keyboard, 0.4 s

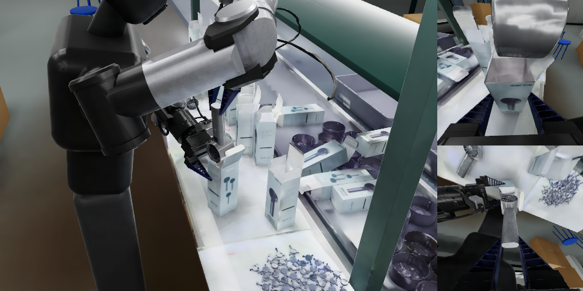R -6 475 897, -22 96 -19, 66 0 -75, 36. L -1 708 933, 59 37 -72, -77 0 -64, 69. Camera 832, 0 55 84, 100 0 0

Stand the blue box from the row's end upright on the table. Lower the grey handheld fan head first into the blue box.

R> d8 f4 w12 k2 j2 x36 L> x4
